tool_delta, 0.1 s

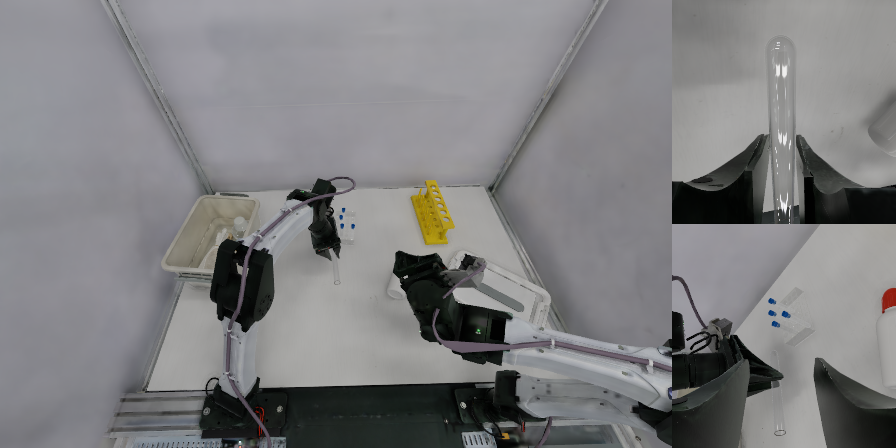R 160 561 345, 8 17 98, 62 77 -19, 45. L -20 706 464, 24 95 21, 95 -27 14, 17. Camera 802, -1 77 63, 100 2 0

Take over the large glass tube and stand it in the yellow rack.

R493512510501511494501 L488540487494492480483
